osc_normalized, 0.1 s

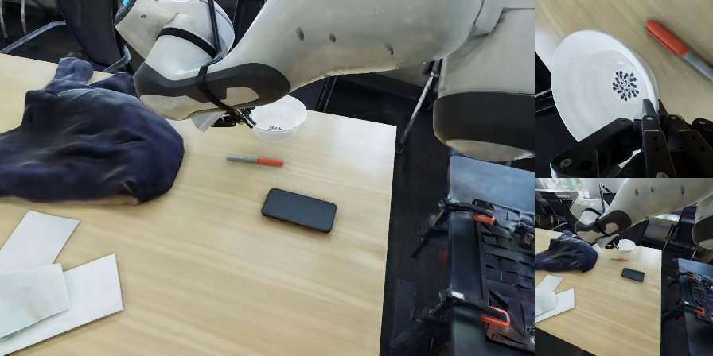R 665 -167 90, -40 -38 -84, 61 57 -55, 5. Camera 444 392 578, 20 -63 -75, -95 -30 0

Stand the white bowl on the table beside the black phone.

[0.000, 0.000, 0.000, 0.000, 0.000, 0.000, 1.00]
